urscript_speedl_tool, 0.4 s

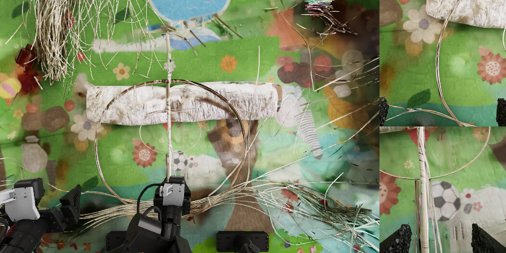R -46 587 -179, 3 82 58, 100 1 -6, 54. L -325 460 -165, -4 89 46, 100 0 8, 94. Camera 722, 0 100 -1, 100 0 0

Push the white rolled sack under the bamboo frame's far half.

speedl(in_tool([0.030, 0.087, -0.067, -0.01, 0.01, 0.01]), a=5) # right
rq_move(106) # right
speedl(in_tool([0.000, 0.000, 0.000, 0.00, 0.00, 0.00]), a=5) # left
rq_move(0) # left
